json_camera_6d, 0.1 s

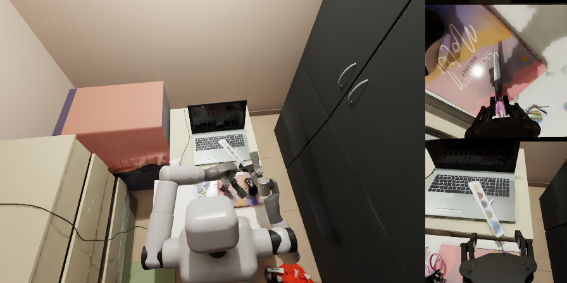R 206 131 1273, -18 -36 92, 97 -22 10, 72. L 81 293 1312, 2 53 85, -64 66 -40, 16. Camera 1322, -2 -54 -84
{"right": {"position": [0.206, 0.131, 1.273], "rotation": [-0.159, -0.908, -0.388, 0.971, -0.215, 0.105], "gripper": 0.072}, "left": {"position": [0.081, 0.293, 1.312], "rotation": [0.768, 0.535, -0.352, -0.640, 0.657, -0.399], "gripper": 0.016}}

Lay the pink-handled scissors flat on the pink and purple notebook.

{"right": {"position": [0.206, 0.131, 1.273], "rotation": [-0.159, -0.908, -0.388, 0.971, -0.215, 0.105], "gripper": 0.072}, "left": {"position": [0.103, 0.293, 1.315], "rotation": [0.703, 0.590, -0.397, -0.711, 0.601, -0.365], "gripper": 0.000}}
